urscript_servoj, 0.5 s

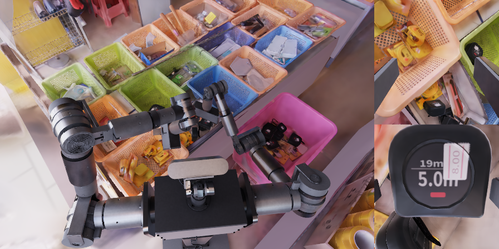R joints 158 -105 -103 -64 5 128 54, 511 -111 82, 8 -2 -100, -52 -86 -2, 80. L joints -74 103 30 -91 39 -84 12, 321 125 337, 38 40 -84, 90 4 43, 57. Camera -150 36 1176, 51 -3 -86, -9 -100 -2
servoj([2.7535, -1.8277, -1.7995, -1.1172, 0.0875, 2.2370, 0.9350]) # right
rq_move(0) # right
servoj([-1.2964, 1.7953, 0.5258, -1.5837, 0.6858, -1.4633, 0.2164]) # left
rq_move(73) # left

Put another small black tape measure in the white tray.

servoj([2.8235, -1.7931, -1.6671, -1.2566, 0.1620, 2.3171, 0.9049]) # right
rq_move(75) # left
